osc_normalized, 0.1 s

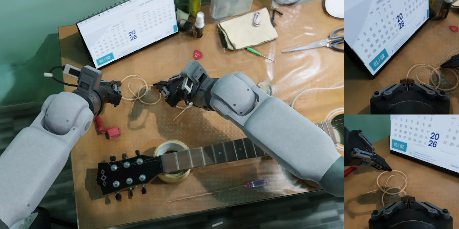R 583 20 9, 48 53 -70, 74 -67 0, 2. L 606 113 9, 52 -36 -78, -57 -82 0, 2. Camera 138 47 1092, 31 -5 -95, -16 -99 0

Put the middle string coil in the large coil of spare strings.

[-0.007, -0.011, -0.001, -0.008, 0.008, 0.000, 1.00, -0.002, 0.000, 0.006, 0.000, 0.000, 0.000, 1.00]
